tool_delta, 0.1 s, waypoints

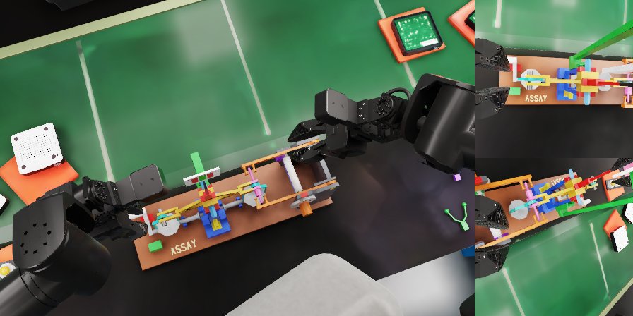R 110 951 313, -62 78 5, 7 -2 100, 21. L -186 959 168, 24 97 8, 34 0 -94, 21. Camera 1142, 0 96 29, 100 0 0

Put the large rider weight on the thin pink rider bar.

R469527471489500506501 L500500500500500500501
